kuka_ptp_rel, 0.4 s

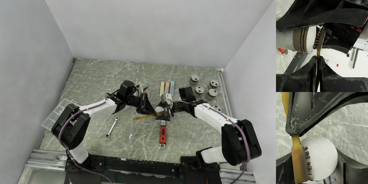R joints 17 84 43 -15 -66 -56, 244 -83 118, -3 94 -33, 100 5 5, 56. L joints -37 100 59 8 55 -61, 226 -61 167, -11 -95 -31, -5 -30 95, 6. Camera -109 26 901, 53 0 -85, -1 -100 0

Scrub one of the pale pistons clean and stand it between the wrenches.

R: PTP_REL {A1 -0.02, A2 -0.07, A3 0.07, A4 0.06, A5 -0.10, A6 -0.21}
R: GRIP(14.4)
L: PTP_REL {A1 0.46, A2 -1.10, A3 -1.35, A4 0.58, A5 -0.11, A6 0.51}
L: GRIP(0.0)
